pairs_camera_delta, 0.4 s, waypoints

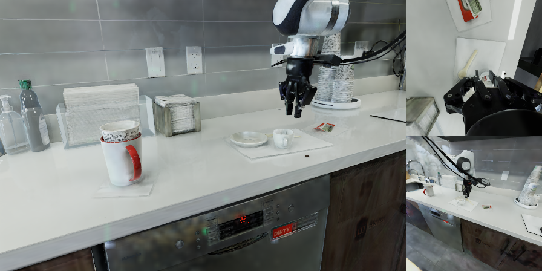R 282 -72 805, -2 95 31, 39 30 -87, 35. Camera 286, -4 -95 -30

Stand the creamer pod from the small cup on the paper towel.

position x=-38 y=+9 z=-33 rotation rx=-3.5 ry=+6.5 rz=-2.5 grip=+1
